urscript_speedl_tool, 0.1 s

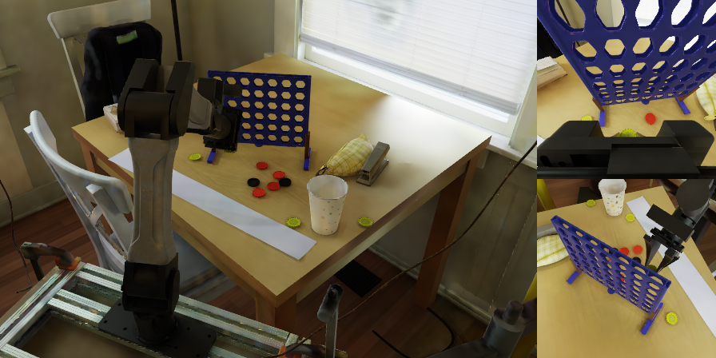R -100 644 1024, 22 57 79, 97 -1 -26, 27. Camera 726, 0 59 81, 100 0 0

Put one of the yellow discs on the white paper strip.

speedl(in_tool([-0.110, -0.033, -0.123, 0.11, -0.09, -0.12]), a=5)
rq_move(215)
